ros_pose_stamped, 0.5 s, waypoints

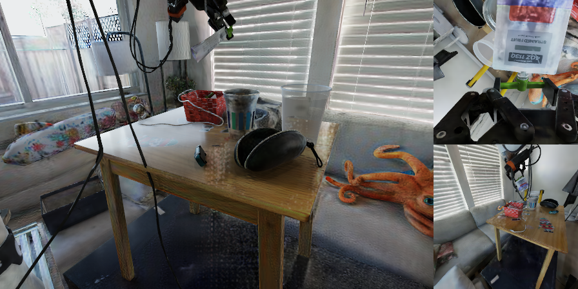R 641 72 277, 16 -69 -71, 57 65 -50, 62. Camera 105 -446 230, 62 68 -38, 73 -68 -2
pose: {position: {x: 0.6409, y: 0.0720, z: 0.2771}, orientation: {x: 0.251, y: 0.889, z: -0.335, w: 0.185}}
gripper: {position: 0.0625}

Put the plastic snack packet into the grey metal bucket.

pose: {position: {x: 0.6369, y: -0.0755, z: 0.3080}, orientation: {x: 0.533, y: 0.666, z: -0.454, w: 0.258}}
gripper: {position: 0.0221}
